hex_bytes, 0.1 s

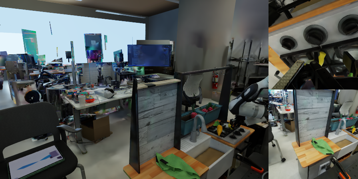R 759 549 1028, 6 91 42, -96 16 -21, 47. Camera 636, 0 25 97, 100 0 0

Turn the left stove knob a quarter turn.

8228278087C684C72D744
